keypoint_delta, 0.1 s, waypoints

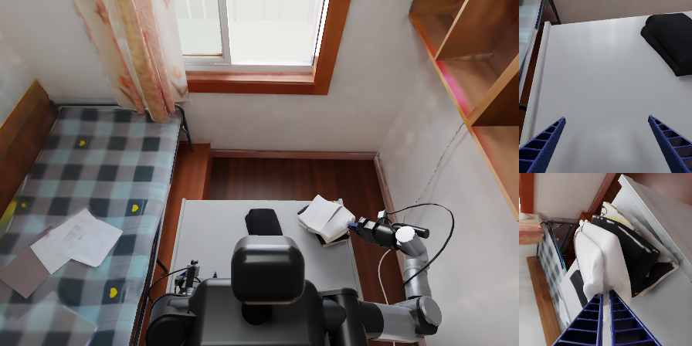R 396 1197 536, -49 65 59, 51 76 -41, 9. L -227 1240 352, 11 59 80, 99 0 -14, 103. Camera 1355, 0 83 56, 100 -1 0

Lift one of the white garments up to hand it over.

R501498501504508496494494504
